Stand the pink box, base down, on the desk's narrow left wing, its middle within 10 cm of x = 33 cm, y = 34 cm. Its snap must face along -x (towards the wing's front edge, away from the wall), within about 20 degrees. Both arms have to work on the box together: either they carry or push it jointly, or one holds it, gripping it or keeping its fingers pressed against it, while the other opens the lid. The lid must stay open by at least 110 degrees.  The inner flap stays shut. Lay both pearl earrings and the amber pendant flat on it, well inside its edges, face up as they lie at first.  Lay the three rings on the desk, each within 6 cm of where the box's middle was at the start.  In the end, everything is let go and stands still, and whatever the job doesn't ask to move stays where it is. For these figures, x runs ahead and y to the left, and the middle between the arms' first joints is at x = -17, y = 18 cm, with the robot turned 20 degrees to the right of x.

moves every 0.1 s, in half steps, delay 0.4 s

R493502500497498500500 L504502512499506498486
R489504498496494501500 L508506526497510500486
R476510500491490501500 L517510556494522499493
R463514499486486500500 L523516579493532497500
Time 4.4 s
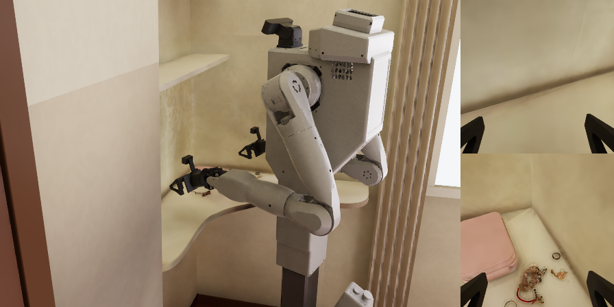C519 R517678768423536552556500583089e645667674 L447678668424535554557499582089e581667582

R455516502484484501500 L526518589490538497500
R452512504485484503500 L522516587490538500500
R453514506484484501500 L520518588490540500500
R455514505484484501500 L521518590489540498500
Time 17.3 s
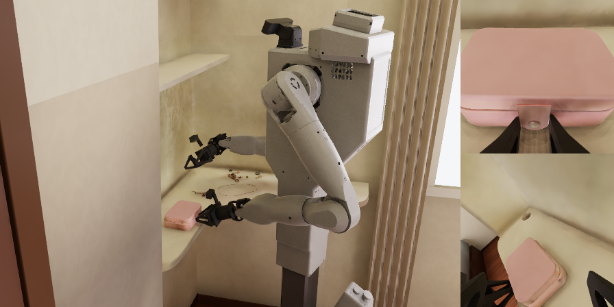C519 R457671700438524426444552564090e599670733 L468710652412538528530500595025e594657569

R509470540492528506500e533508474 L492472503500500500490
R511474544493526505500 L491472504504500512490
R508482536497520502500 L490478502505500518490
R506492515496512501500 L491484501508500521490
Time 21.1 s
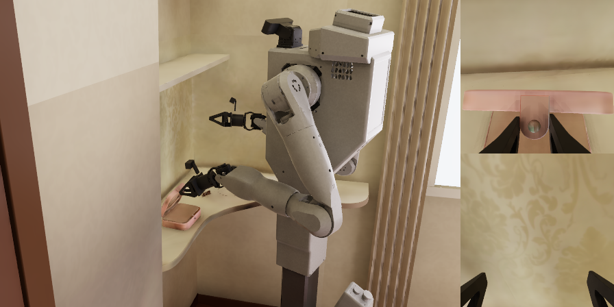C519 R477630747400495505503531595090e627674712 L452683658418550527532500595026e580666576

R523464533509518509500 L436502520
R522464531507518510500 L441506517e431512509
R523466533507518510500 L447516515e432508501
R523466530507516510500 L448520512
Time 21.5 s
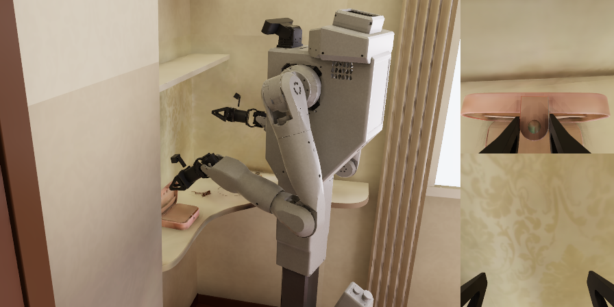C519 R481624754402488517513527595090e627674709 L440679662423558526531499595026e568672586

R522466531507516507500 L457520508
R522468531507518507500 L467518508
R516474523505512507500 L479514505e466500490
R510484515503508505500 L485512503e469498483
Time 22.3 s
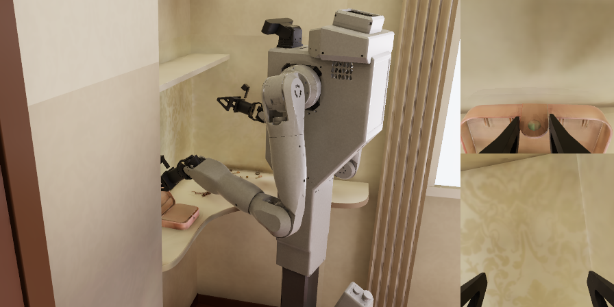C519 R489611765410475536532520593090e626675706 L423683668422557526531498595026e551675589

L498504497
L499504498
hold
hold
hold
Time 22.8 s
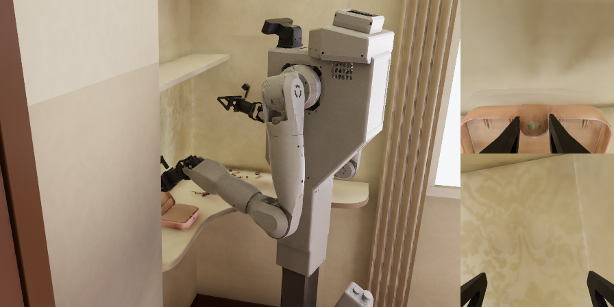C519 R489610765411474537533519593090e626675706 L423684668423557527532498595026e548675587

hold
L502498499499500498516
L503496500499500498516
L516486499501500502510
L528476495e509494471
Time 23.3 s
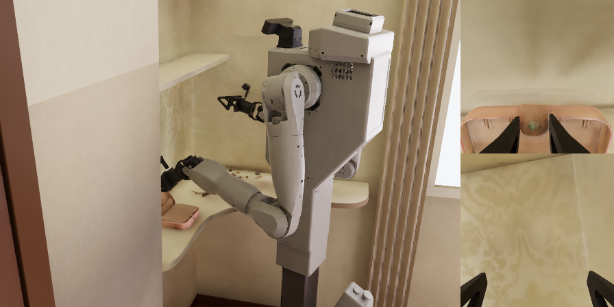C519 R490610766411474537533519592090e626675706 L423684668422557526531499595026e548675587

L571472504e539490465
L607472518
L611482540501516502500
L601498564502528499500
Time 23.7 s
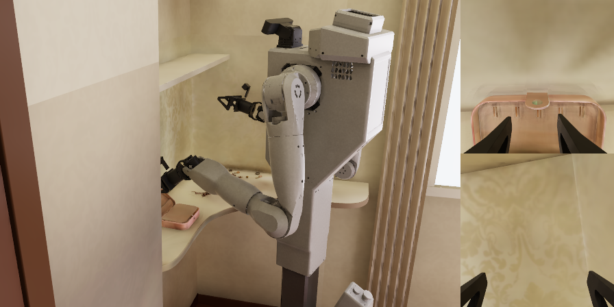C519 R490610766411474537533519592090e626675706 L424684666423559524530500595040e550674587

L579508579497540500500
L562506579493544505500e429488440
L560508590495548503500e408488445
L560508597495550503500
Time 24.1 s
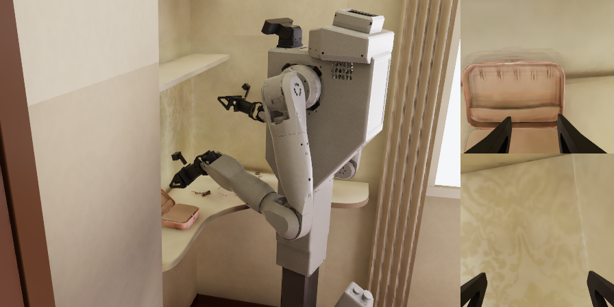C519 R490610766411474537533519592090e626675706 L444681673425560530537500593040e558673581

L558508596495548503500
L553506593496546505500
L555506596498546504500e391492508
L555508596495546503500e384490520
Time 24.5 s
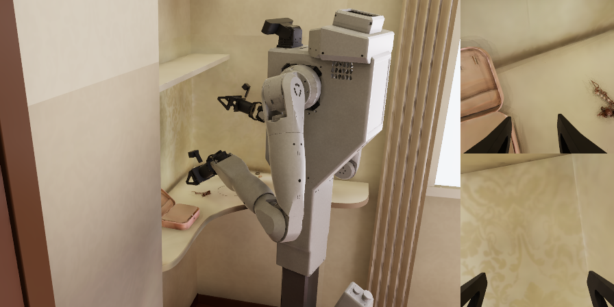C519 R490610766411474537533519592090e626675706 L460685690438561548563503577040e549670572

L552506595495548503500
L555504603496550505500
L560506607496552505500e385484563
L566508612497554502500e385482576
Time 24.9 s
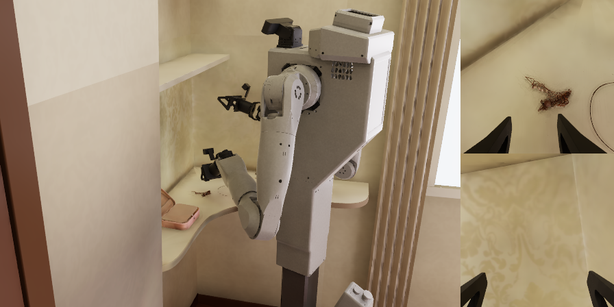C519 R490610766411474537533519592090e626675706 L475689709456563564585505553040e531669572

L570510617495558503500e382476592
L573510625495560503500e381472610
L576512630495562503500e382466624
L581514634495566503500e386460638
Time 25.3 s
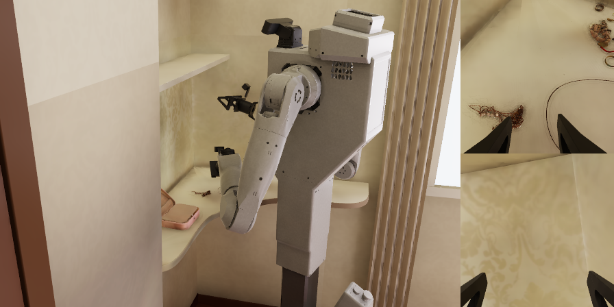C519 R490610766411474537533519592090e626675706 L487692726477566572596507525040e514668580

L577512627497556502500e413468634
L569512616498544504500e437474627
L557516602498532504500e460480611
L546516587501522502500e479488593
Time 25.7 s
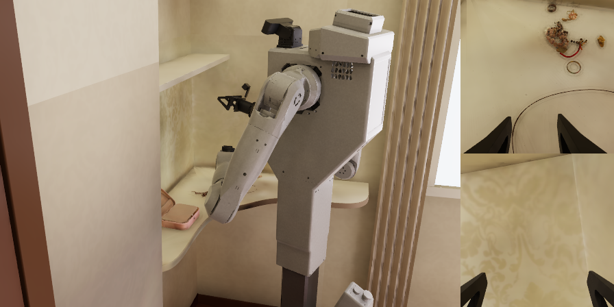C519 R490610766411474537533519592090e626675706 L497696739495569572600508500040e501665592

L525514553503510500500
L509516523
L501530502
L503534498
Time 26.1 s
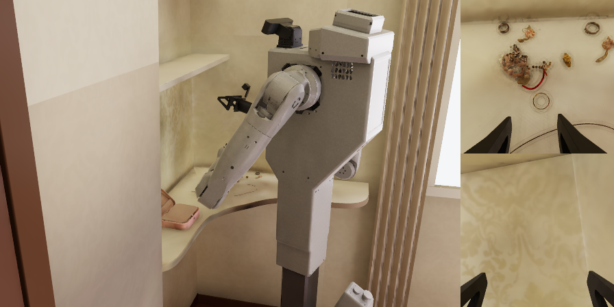C519 R490610766411474537533519592090e626675706 L508702756510571570597508477040e492662608

L507520500
L507512500
L507504500
L506500501
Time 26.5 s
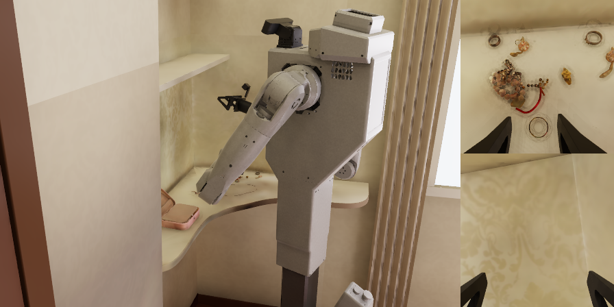C519 R490610766411474537533519592090e626675706 L509706761511570570596509475040e492662615

L508496501
L507496500
L507496500
L508496501
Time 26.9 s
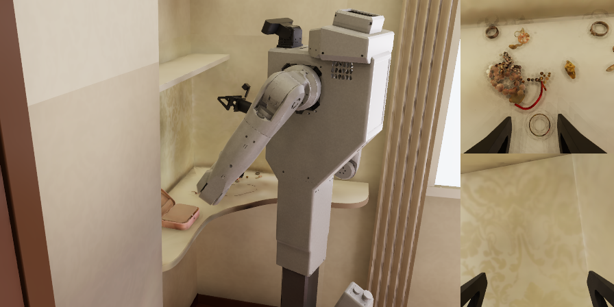C519 R490610766411474537533519592090e626675706 L509709761511571570597509476040e492662615

L507498500
L504500499
hold
L503504500
L503508500
L504514499
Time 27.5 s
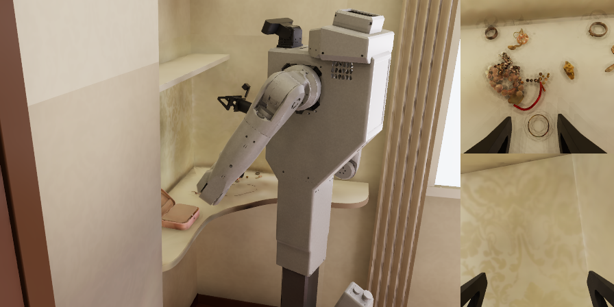C519 R490610766411474537533519592090e626675706 L509709761512570570596509475040e492662615

L506518501
L503518500
L503518500
L501514502
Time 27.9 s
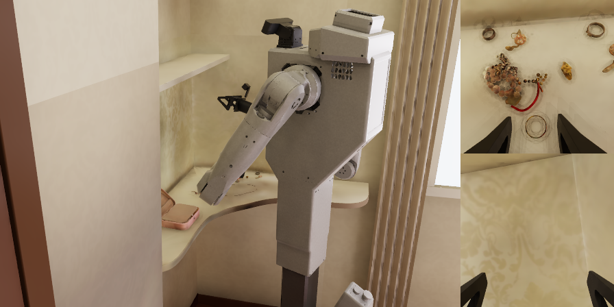C519 R490610766411474537533519592090e626675706 L510709761512570570596509475040e493662615

L501514502
L501510502
L500506500
Le491496501
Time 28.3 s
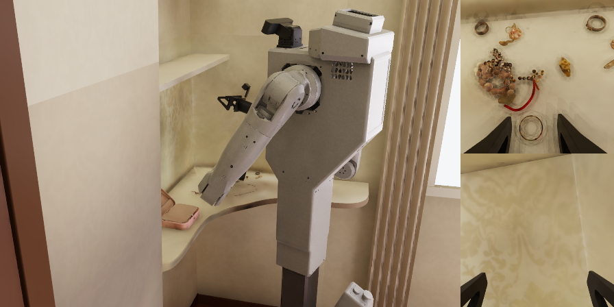C519 R490610766411474537533519592090e626675706 L510712761512570570596509475040e494663615

Le491494501
hold
L494500502
L495500503
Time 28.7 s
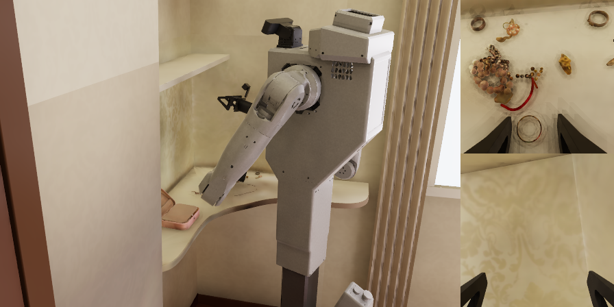C519 R490610766411474537533519592090e626675706 L511714761512570570596509475040e494663615

L497500502
L496500501
hold
hold
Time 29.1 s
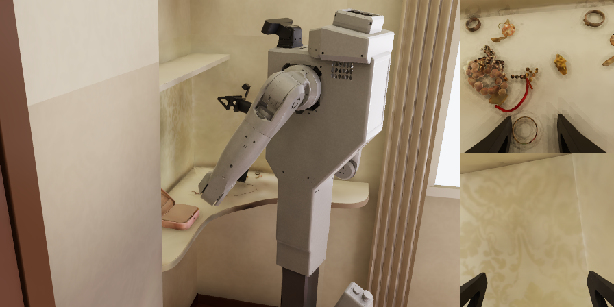C519 R490610766411474537533519592090e626675706 L512715761512570570596509474040e494663615

L498502501
L500504500
L500504500
L499506498
L499504498
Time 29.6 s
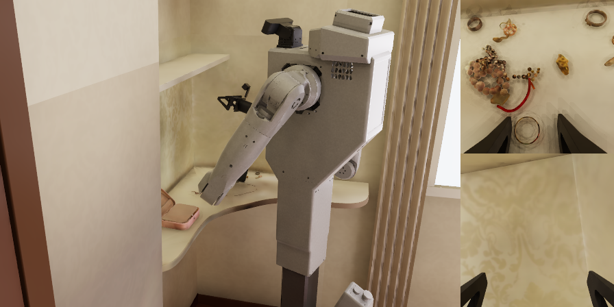C519 R490610766411474537533519592090e626675706 L511715761512570570596509474041e494662615

L500504497
L500504497
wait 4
L500502500500500500495
L500502500500500500495
L500502500500500500490
L499502498500500500490
L497500500501500502490
L496500501501500502490
L498498501500500500490
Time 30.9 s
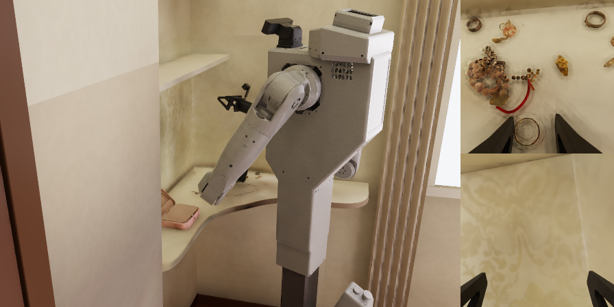C519 R490610766411474537533519592090e626675706 L512715761513569571596508474035e494662615

L500498500500500500492
L502500499500500500495
L502500499500500500495
L500498500500500500505
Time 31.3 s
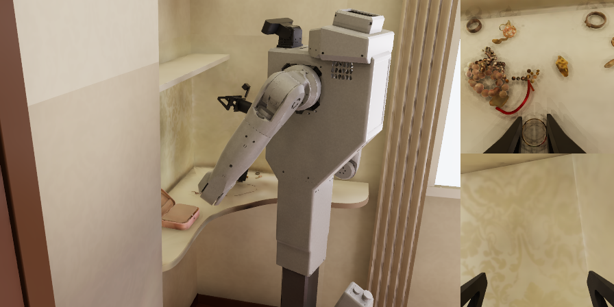C519 R490610766411474537533519592090e626675706 L512715761513569571596509474022e494662615

hold
hold
hold
L501490502
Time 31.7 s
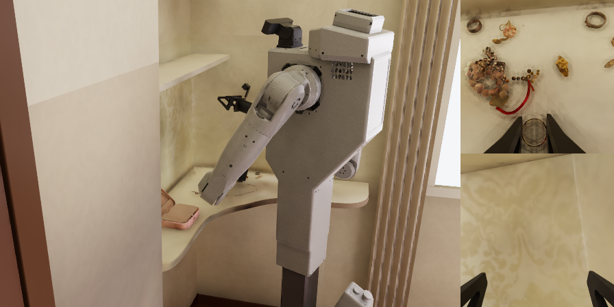C519 R490610766411474537533519592090e626675706 L512715761513569571596509474021e494662615

L501480502
L460458513
L421436526
L373444542
L353464549
L379506536
L410524529
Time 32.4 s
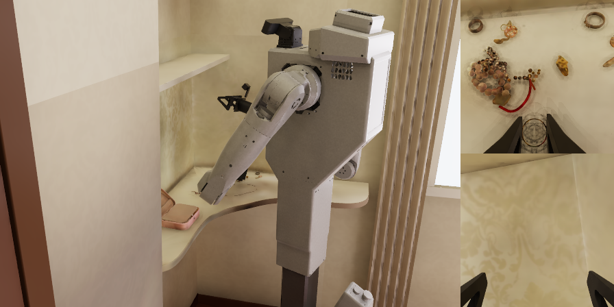C519 R490610766411474537533519592090e626675706 L511713761513571570596508474021e493662616

L449536518
L471532518
L489520512
L501512509
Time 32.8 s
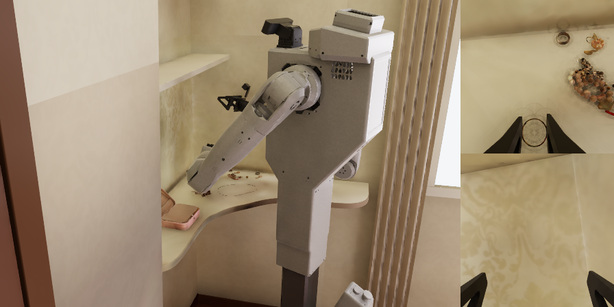C519 R490610766411474537533519592090e626675706 L482707769511570571596510475021e482654623

L502504506
L502504503
hold
L502500503
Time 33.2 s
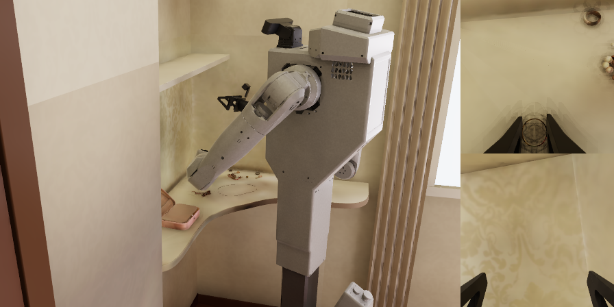C519 R490610766411474537533519592090e626675706 L477714771511570570597509475021e482653626

hold
hold
hold
hold
